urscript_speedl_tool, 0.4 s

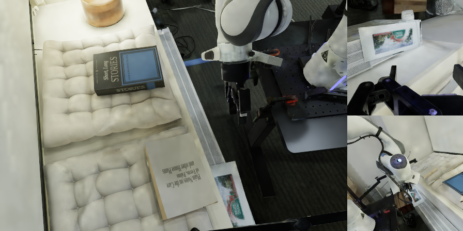R 184 650 343, 12 73 -68, 9 -69 -72, 78. Camera 749, 0 88 48, 100 0 0

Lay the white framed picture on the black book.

speedl(in_tool([0.034, -0.132, 0.157, -0.05, 0.01, -0.01]), a=5)
rq_move(58)
